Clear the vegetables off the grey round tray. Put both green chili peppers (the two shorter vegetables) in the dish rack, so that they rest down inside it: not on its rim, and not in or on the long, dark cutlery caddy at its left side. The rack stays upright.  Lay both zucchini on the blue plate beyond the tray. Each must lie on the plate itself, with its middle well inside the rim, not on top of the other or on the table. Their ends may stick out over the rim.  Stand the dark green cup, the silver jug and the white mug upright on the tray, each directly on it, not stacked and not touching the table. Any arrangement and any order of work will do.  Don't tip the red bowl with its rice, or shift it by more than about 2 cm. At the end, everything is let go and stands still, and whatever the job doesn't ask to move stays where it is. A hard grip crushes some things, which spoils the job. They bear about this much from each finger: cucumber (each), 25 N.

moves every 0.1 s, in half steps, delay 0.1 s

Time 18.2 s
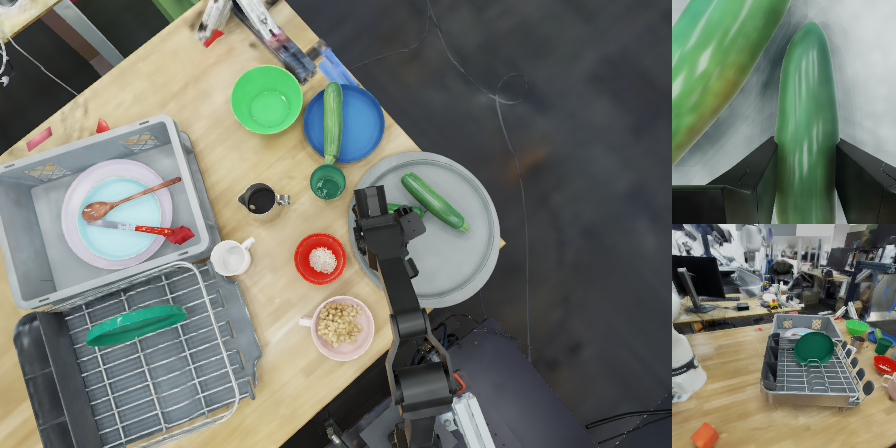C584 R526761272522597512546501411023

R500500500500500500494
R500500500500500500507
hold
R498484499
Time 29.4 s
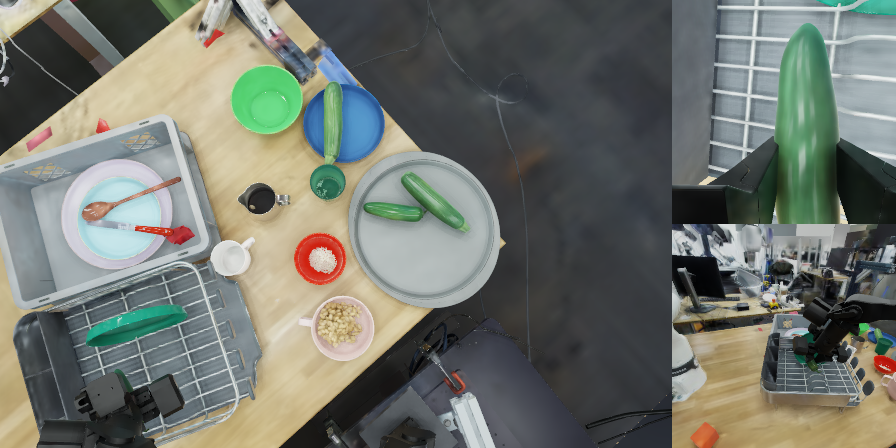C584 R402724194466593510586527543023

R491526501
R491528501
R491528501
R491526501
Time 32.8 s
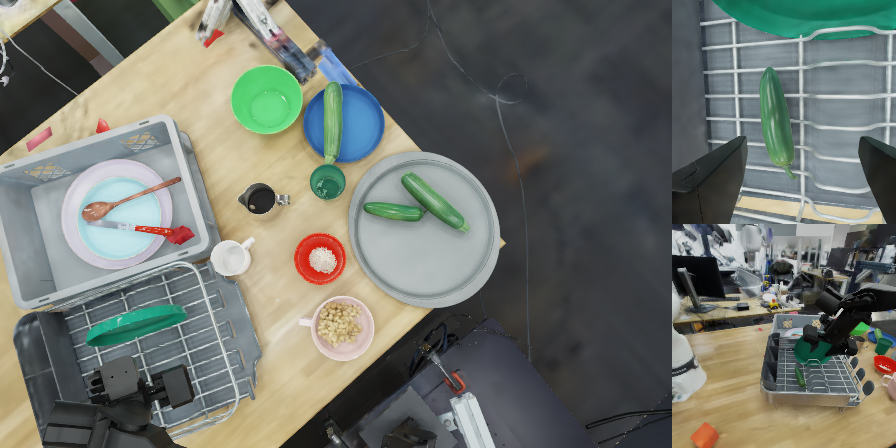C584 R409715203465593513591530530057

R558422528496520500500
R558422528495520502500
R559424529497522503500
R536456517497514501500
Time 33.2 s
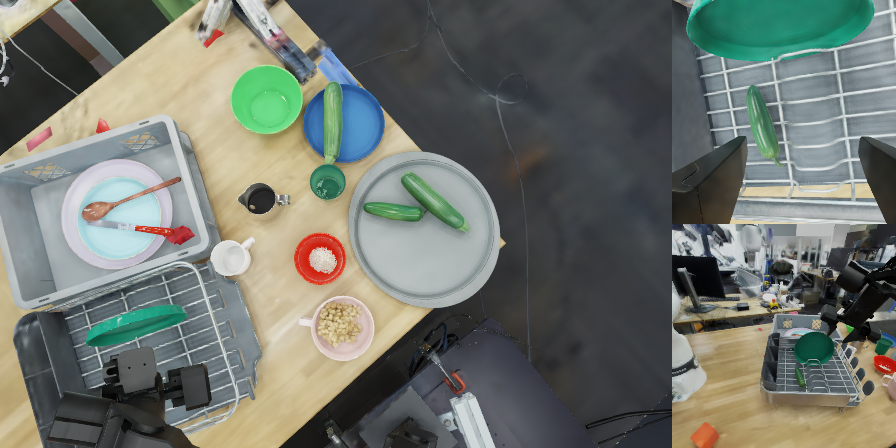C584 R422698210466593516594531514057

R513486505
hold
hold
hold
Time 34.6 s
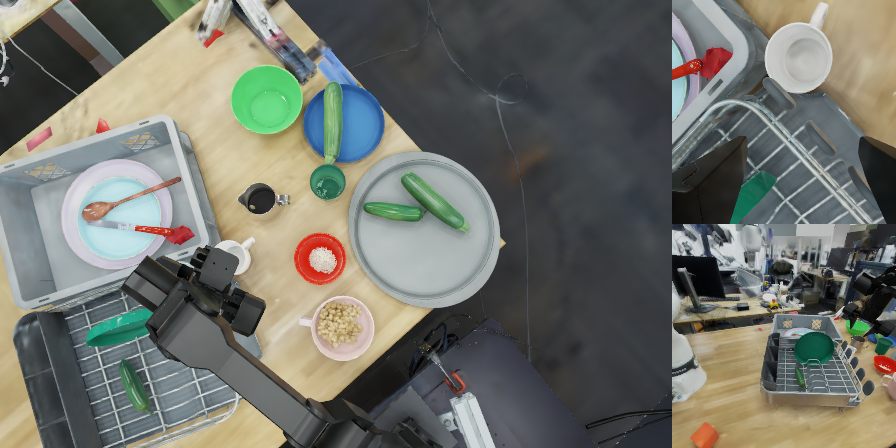C584 R449715255493597522583518447057

R682586645490588487500
R696586623489586489500
R702582597489582489500
R698578572489578489500
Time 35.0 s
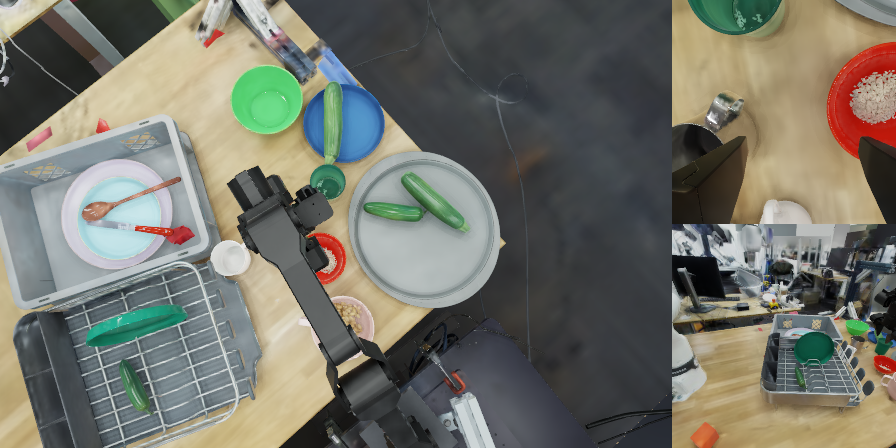C584 R488732280513598514539508408057

R684570546491572490500
R662560526493562491500
R635550513494550493500
R601538503496536494500
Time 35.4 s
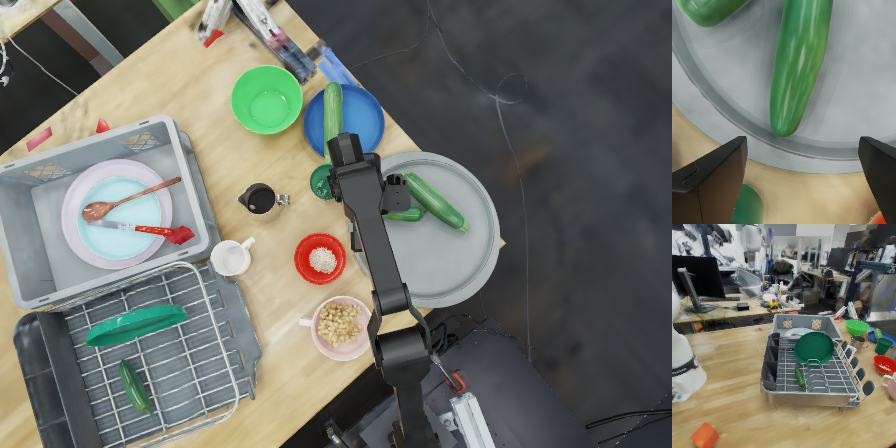C584 R521745287523597501496501400057

R558522500497522497500
R522508500499508497500
hold
hold
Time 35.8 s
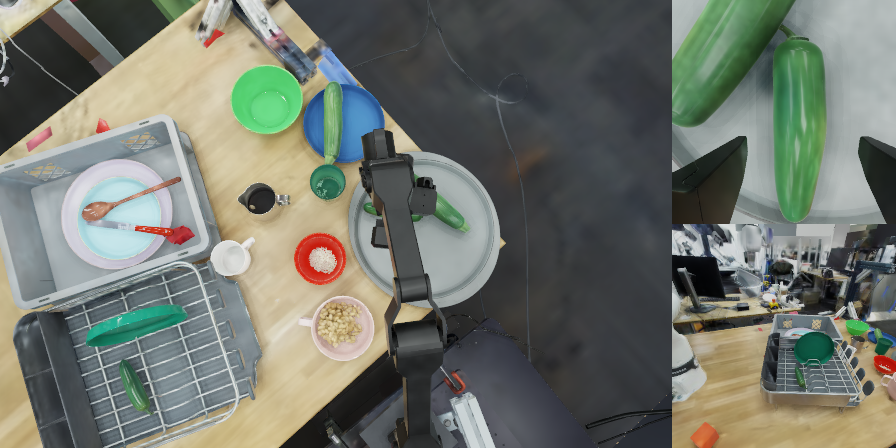C584 R528748287524597497487501401057

hold
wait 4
R502512501499502502500
R504522500
R504526500
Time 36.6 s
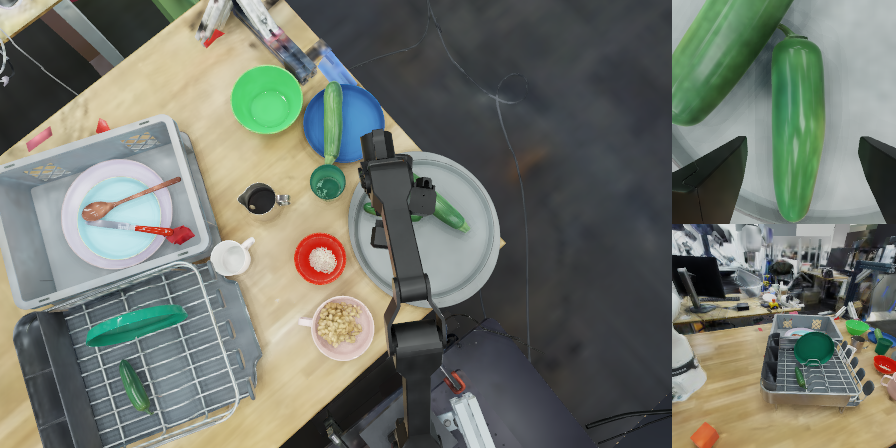C584 R528749287524597497487500401057

R502528501500502500500
R502528501
R502528501
R503528499
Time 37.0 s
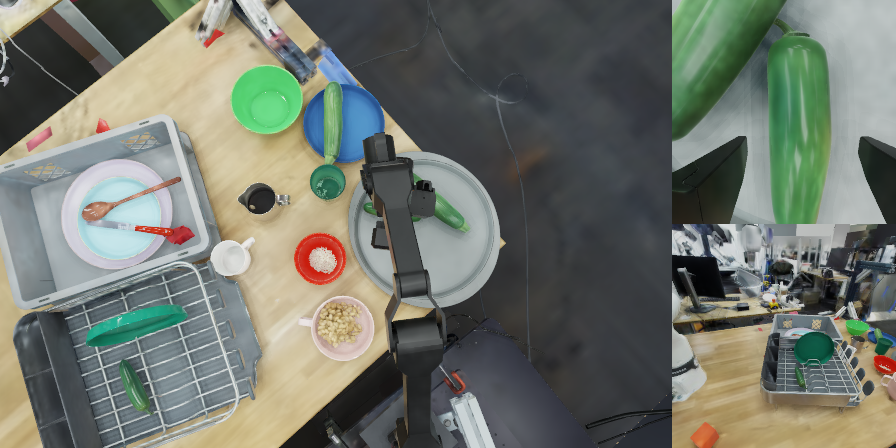C584 R529754287524597497486500401057

R502528501
R504528502
R502528501
R502516501502502501495
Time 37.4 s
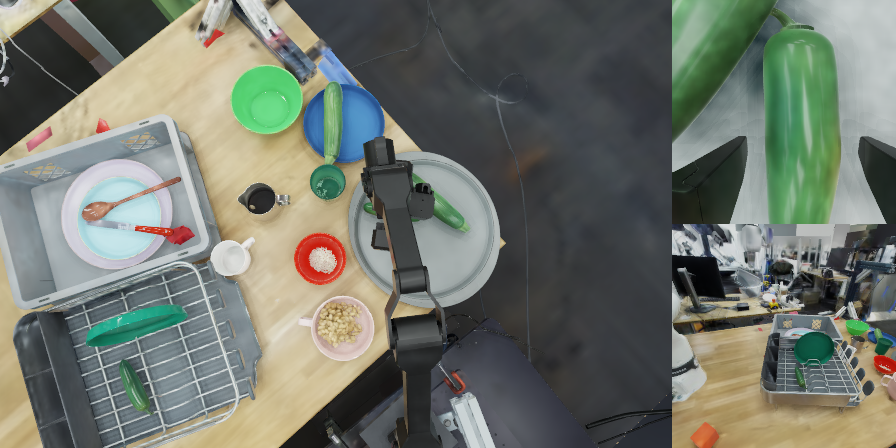C584 R530760287524597497485500401057

R500506500502502501495
R500500500500502500494
R499500502500500500494
R497500501500500500494
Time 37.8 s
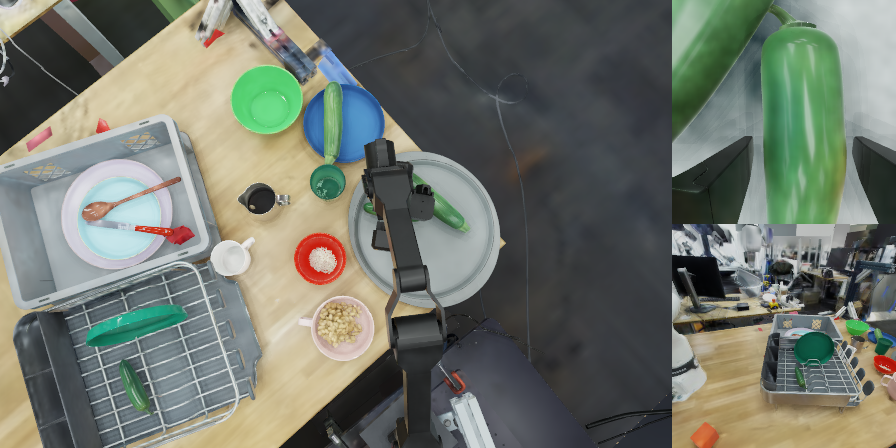C584 R530761287524597497485501401046

R500500500500500500494
R500500500500500500495
R499500502500500500494
R498500499500500500494
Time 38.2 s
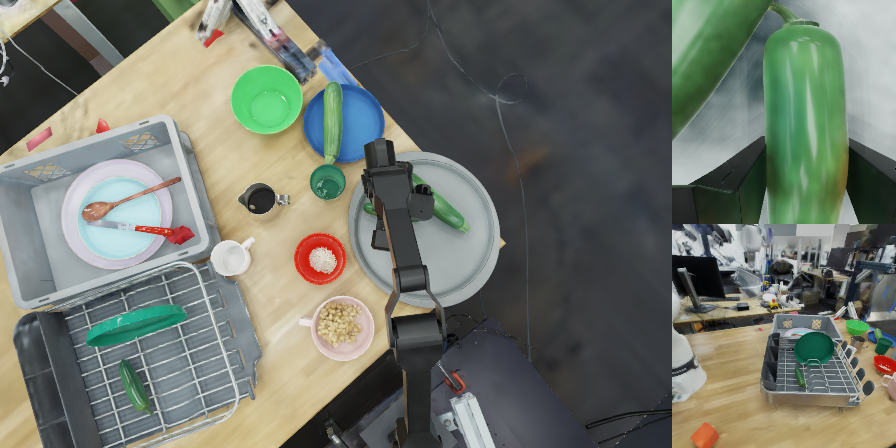C584 R530761287524597497485500401034

R500500500500500500495
R500500500500500500494
R500500500500500500494
R499498502500500500495
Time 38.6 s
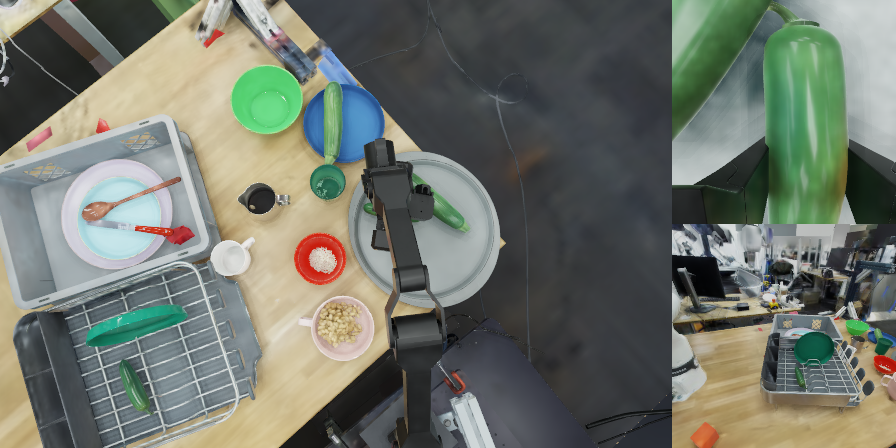C584 R530761287524597497485500401030

R500498500500500500494
R499500502500500500495
R500502500500500500495
R499486497500498500507
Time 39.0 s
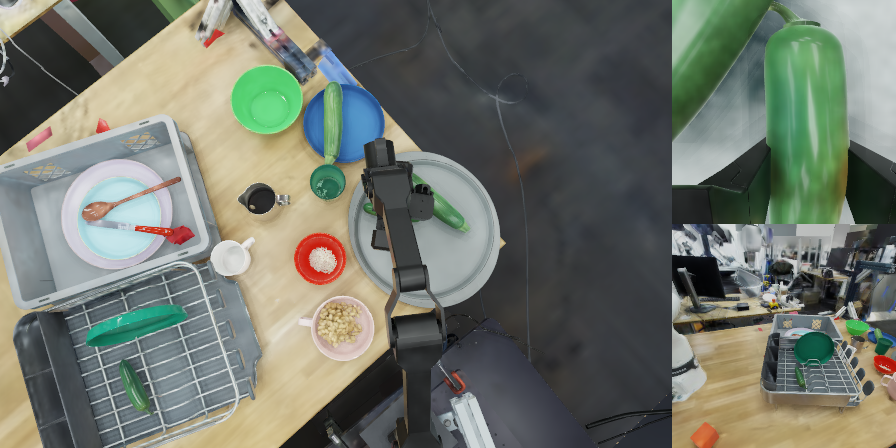C584 R530761287524597497485500401029

R499472497
R498448490
R494432482500496500500
R488418471500492500500
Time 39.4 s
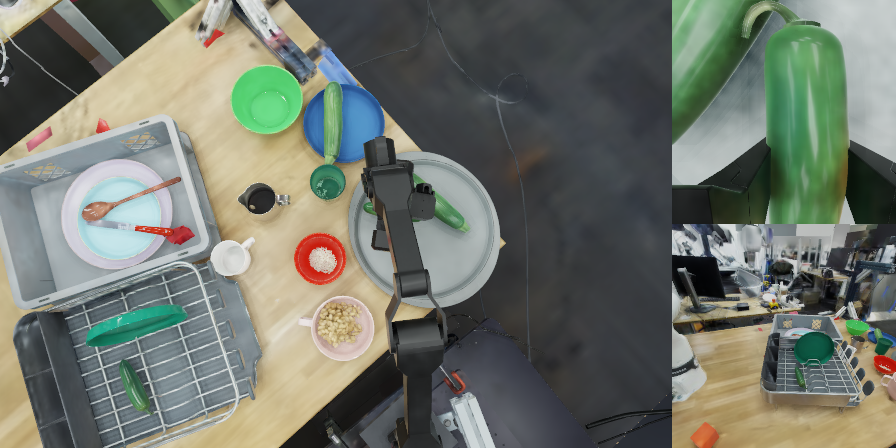C584 R529754286524597497486501401029

R486412462497490501500
R482412454497488501500
R481414453498488499500
R480418448498486499500
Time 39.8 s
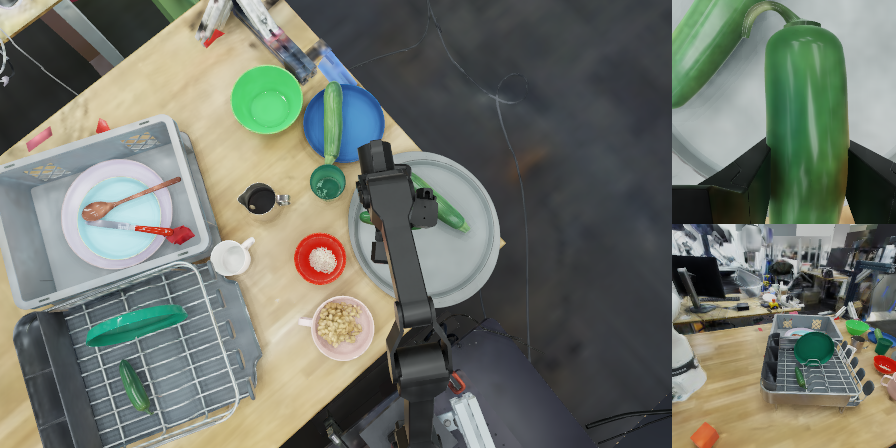C584 R526736278523597498493500400029

R478418448498486499500
R478422443497484501500
R478422443497484501500
R486454466498490499500
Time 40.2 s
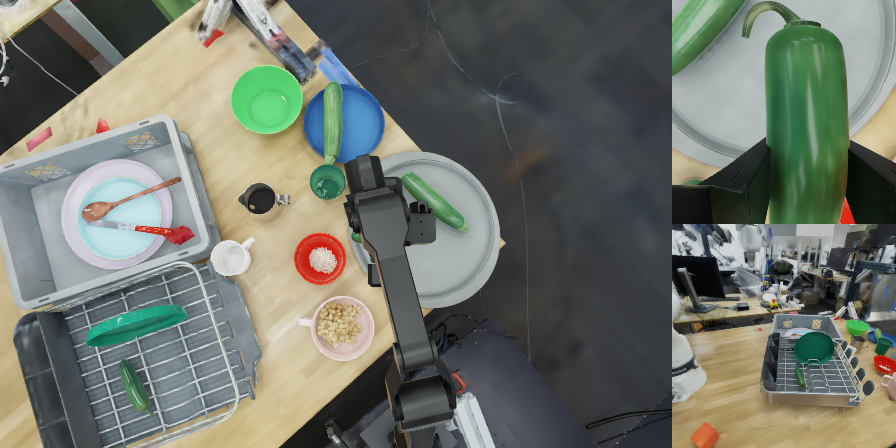C584 R522720268523597499503499400029

R494484489
hold
hold
hold
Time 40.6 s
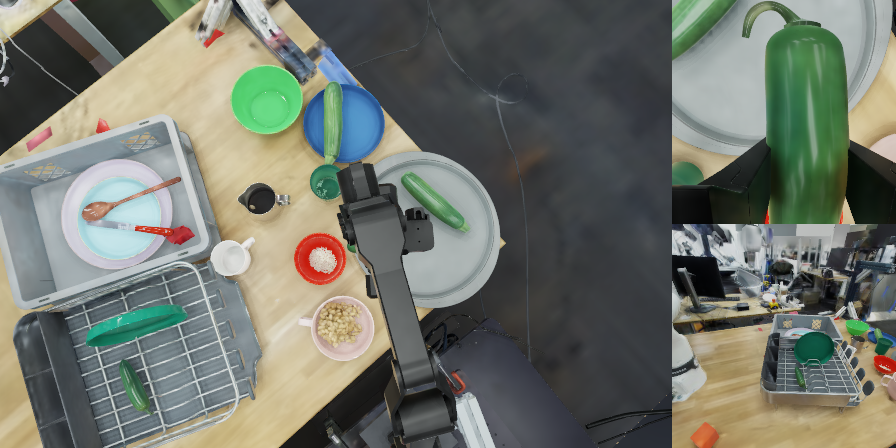C584 R520716265524597499507498400029

R491500501500496500500
R466500499500482500500
R428500496498462499500
R392500488497442497500
R365500476496428494500
R346502460494418493500
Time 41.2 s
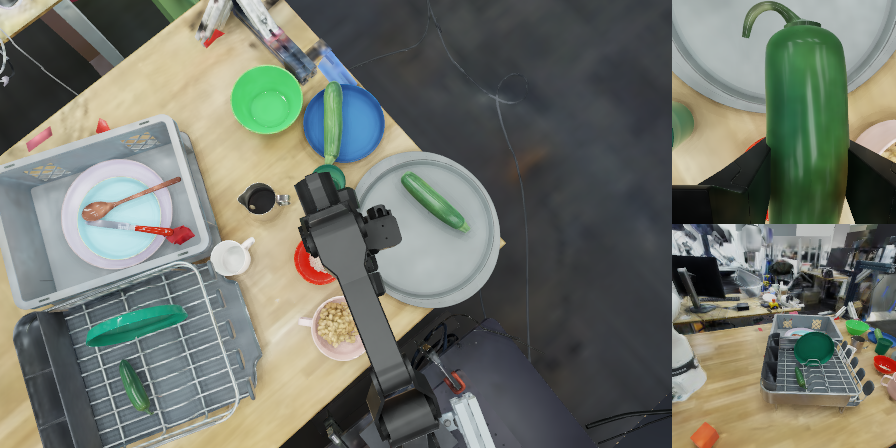C584 R500716263524597506541496409029

R330502440494410493500
R324502418495404491500
R328502398496400490500
R338502380498400490500
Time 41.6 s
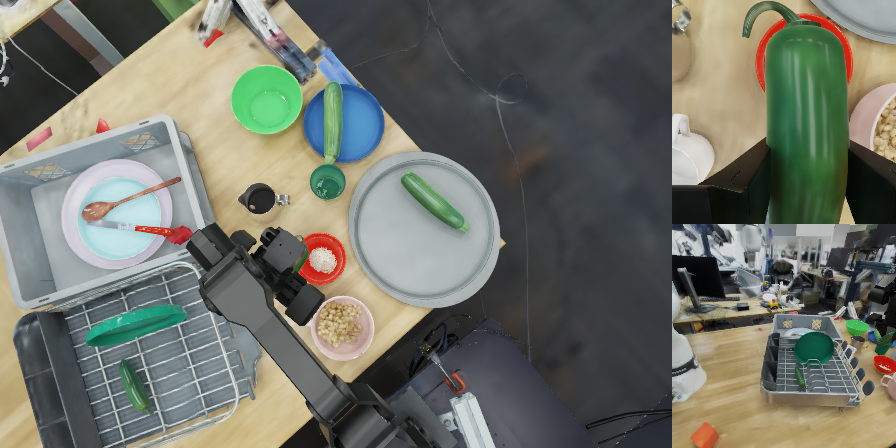C584 R466717248521596518588489453029

R354502368498406490500
R376502366499414491500
R400502372499422491500
R423502388501434492500
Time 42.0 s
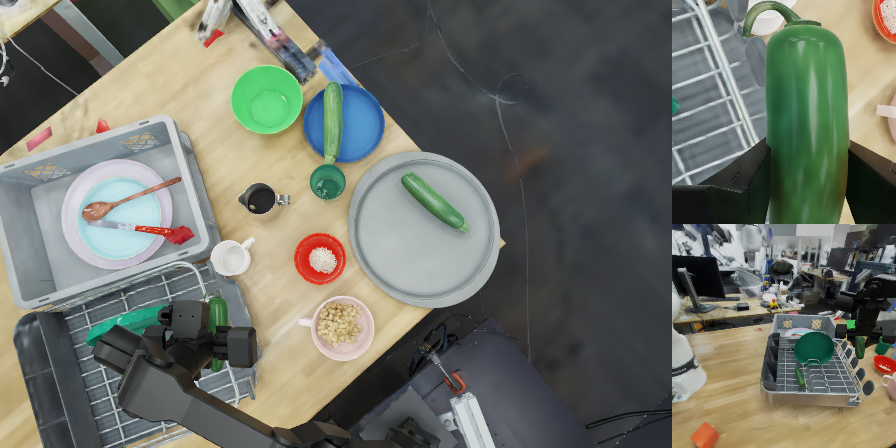C584 R440717221513595527598483512029

R447500413500452494500
R470502446500472496500
R491500479501490498500
hold
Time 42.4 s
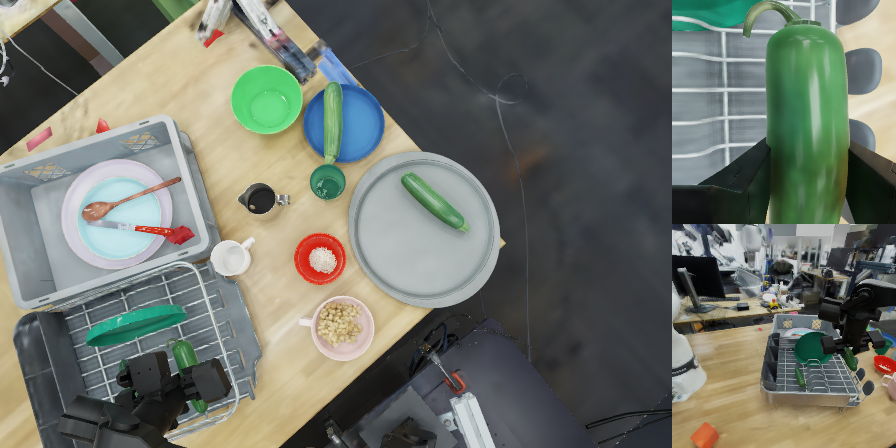C584 R433718209510595530591479535029

hold
hold
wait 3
R499512497
R498522495
